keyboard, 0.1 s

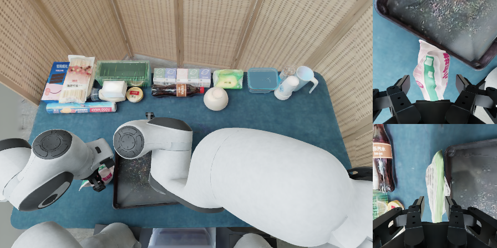R -119 707 245, 0 92 40, 0 40 -92, 34. L -312 722 85, -13 99 -7, 57 1 -82, 72. Camera 848, 0 93 36, 100 0 0

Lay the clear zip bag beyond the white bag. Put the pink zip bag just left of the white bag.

R> x34 L> x23
